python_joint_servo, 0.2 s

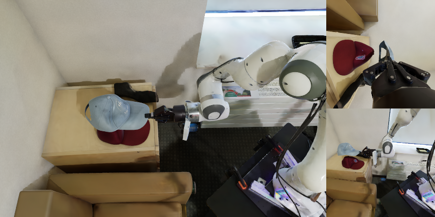R joints -16 37 27 -128 129 116 -87, 597 293 199, 58 81 -4, 4 2 100, 1. Camera 189 547 1196, 35 -29 -89, -64 -77 0
arm.servo_j([-0.282, 0.646, 0.472, -2.235, 2.244, 2.018, -1.527])
arm.gripper.move(0.001)

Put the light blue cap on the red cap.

arm.servo_j([-0.276, 0.658, 0.470, -2.222, 2.251, 2.025, -1.536])
arm.gripper.move(0.000)
